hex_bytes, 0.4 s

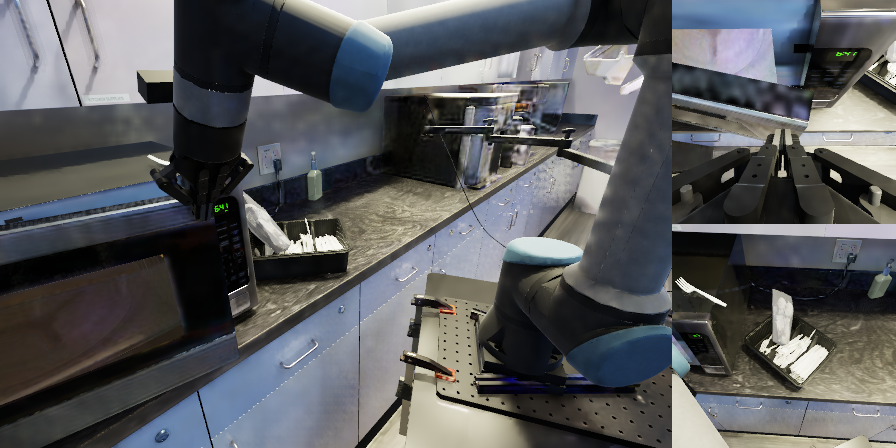R -189 161 426, -35 87 34, 70 0 72, 2. Camera 493, -1 41 91, 100 2 0

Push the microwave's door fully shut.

91780487D7FE67C7F5FFF
